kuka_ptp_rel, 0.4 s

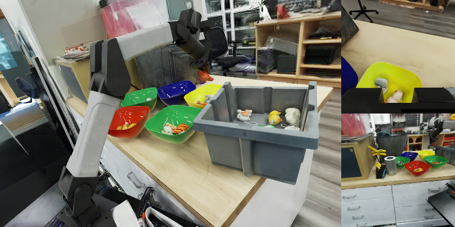R joints -14 132 133 -40 -4 -7, 585 -141 201, 77 -12 -63, -12 -99 4, 9. Camera -103 -418 437, 71 52 -46, 48 -85 -22

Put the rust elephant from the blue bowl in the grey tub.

PTP_REL {A1 -6.66, A2 1.09, A3 4.28, A4 -4.78, A5 -5.01, A6 -6.07}
GRIP(5.6)
